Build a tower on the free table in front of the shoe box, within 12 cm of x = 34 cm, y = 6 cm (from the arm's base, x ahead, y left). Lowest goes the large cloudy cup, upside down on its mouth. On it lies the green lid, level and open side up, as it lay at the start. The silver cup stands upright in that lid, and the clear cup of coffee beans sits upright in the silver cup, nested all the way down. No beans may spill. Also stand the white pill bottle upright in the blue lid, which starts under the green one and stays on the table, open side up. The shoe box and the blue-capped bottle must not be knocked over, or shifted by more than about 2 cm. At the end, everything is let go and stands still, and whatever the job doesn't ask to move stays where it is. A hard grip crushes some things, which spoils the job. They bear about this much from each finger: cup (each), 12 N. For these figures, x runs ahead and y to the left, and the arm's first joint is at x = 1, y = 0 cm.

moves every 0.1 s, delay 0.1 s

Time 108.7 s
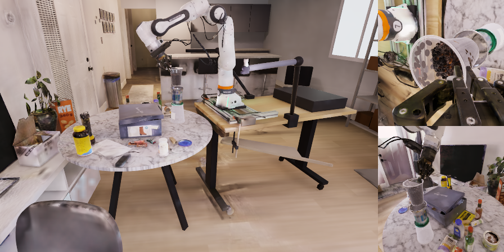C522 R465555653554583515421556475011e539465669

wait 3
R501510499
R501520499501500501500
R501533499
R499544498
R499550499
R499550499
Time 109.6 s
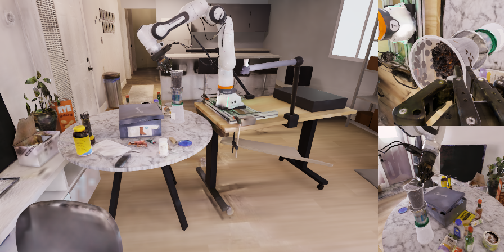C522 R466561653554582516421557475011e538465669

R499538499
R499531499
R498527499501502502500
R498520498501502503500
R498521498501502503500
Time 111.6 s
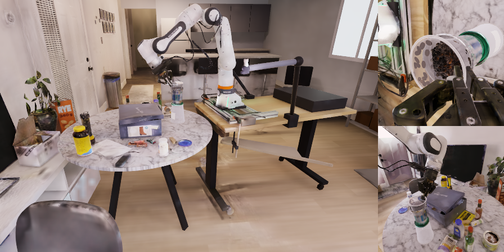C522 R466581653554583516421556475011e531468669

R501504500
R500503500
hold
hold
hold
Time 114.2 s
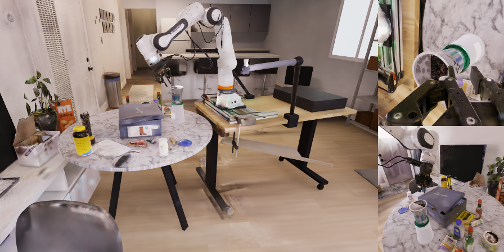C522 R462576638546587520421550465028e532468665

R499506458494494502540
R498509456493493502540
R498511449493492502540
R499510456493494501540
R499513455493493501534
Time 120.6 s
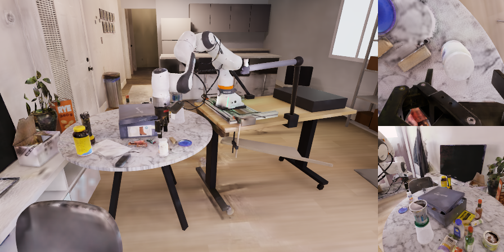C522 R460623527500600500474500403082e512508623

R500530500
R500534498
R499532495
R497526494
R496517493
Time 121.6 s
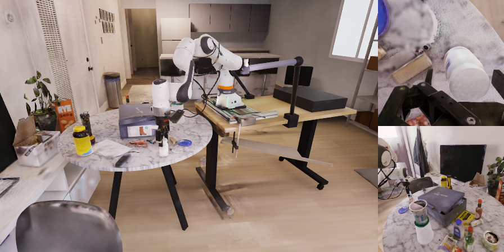C522 R460636528501600501474501404082e511515621

R497513495
R497510496
R497507496
R497505496
R497503496
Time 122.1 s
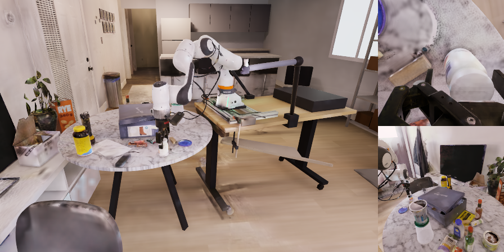C522 R460639528501600501474501404082e510517620

R498503496
R498503497
R498503498
R498502499
hold
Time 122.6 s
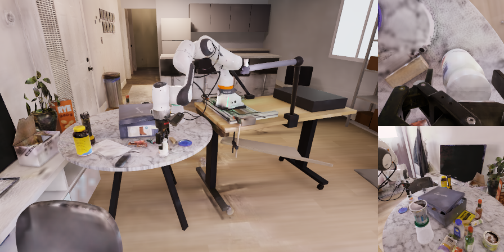C522 R460640527501600500474500404082e510518620

hold
hold
hold
hold
hold
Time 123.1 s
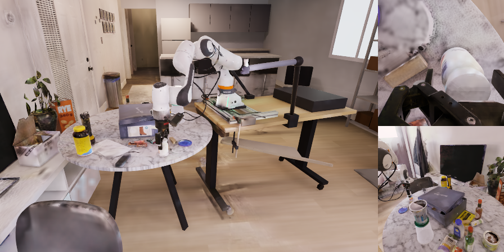C522 R459640527500600500474500403082e510518620

R501500501500500500460
R501500501500500500460
R501500501500500500460
R501500501500500500460
R501500501500500500460
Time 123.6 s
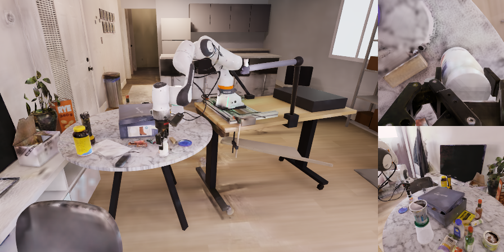C522 R459640527500600500474500403057e510518620

R501500501500500500460
R501500501500500500460
R501500501500500500460
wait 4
R502489501
R502479501
R511468512
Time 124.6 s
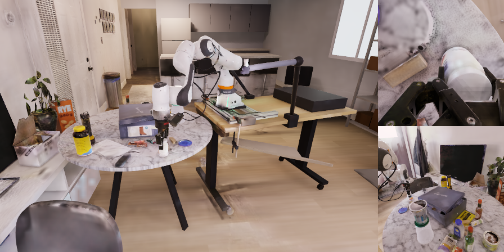C522 R459639526500600500475500403054e510517620

R521460523
R530467535
R536477544
R539487549501502498490
R532492539501503498490
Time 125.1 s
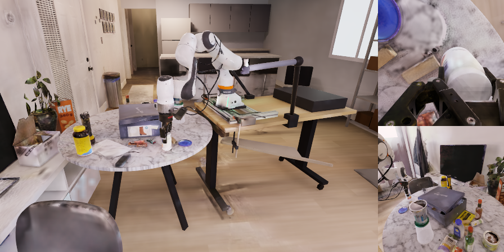C522 R465632533498600500476499403054e513506624

R531493538500503498490
R531493536
R534493539
R526491531
R525490531
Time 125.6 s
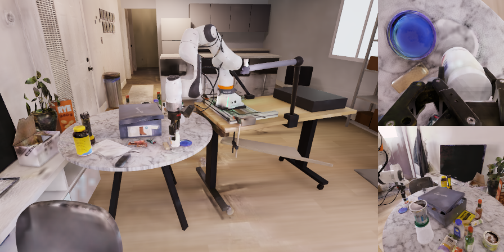C522 R476634545500600500476500403054e515496629

R522490528
R521491527
R519491525
R515491521
R510490517
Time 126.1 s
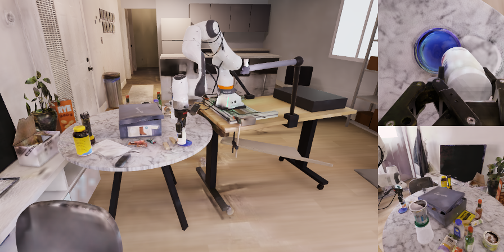C522 R485635554501600500476501403054e518490633

R507490514
R504490511
R503491509
R503491508
R503492508
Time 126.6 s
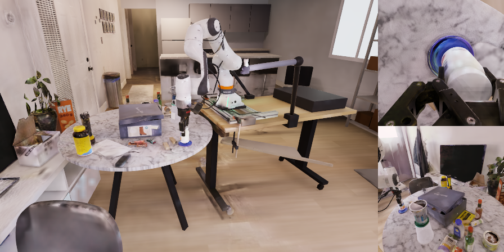C522 R489635559502600500475501403054e520487634

R501492507
R499491505
R497491502
R496490500
R495491499
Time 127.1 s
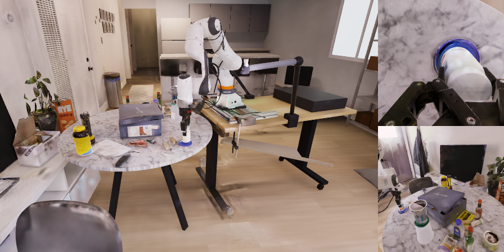C522 R491635561502600500475501403053e521486635

R495491499
R496492499
R498494500
R500497501
hold
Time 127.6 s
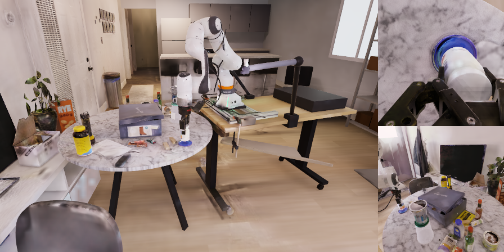C522 R489633561500600499474499403053e522485636

R502501501
hold
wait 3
R500505499
R500509499
R500512499
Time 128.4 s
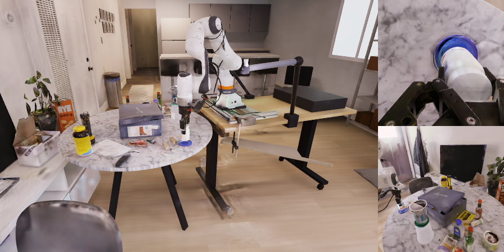C522 R490633561500600500474500403053e522485636

R499513499
R499514498
R497515497
R496516496
R495515495
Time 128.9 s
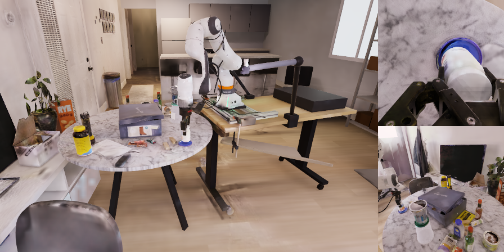C522 R491635562501600501474501403053e521486635

R495513494
R495510493
R495508492
R494507492
R494507492
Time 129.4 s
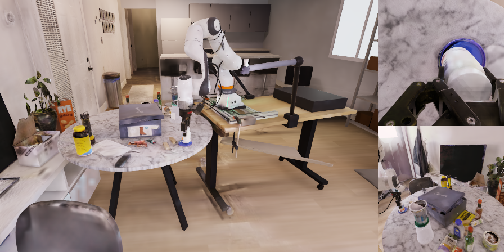C522 R491637563501600501474501403053e520487635

R495507493
R498506495
R500503497
hold
hold
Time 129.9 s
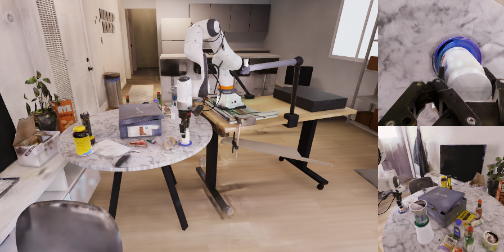C522 R489639561500600500474500403053e520488633

hold
hold
R500500501500500500525
R500500501500500500525
R500499501500500500525
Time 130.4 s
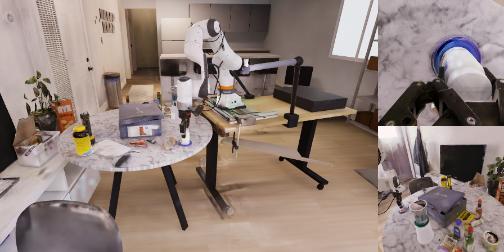C522 R489639561500600500474500403057e520488633

R500499501500500500518
R501499501500500500510
hold
hold
hold
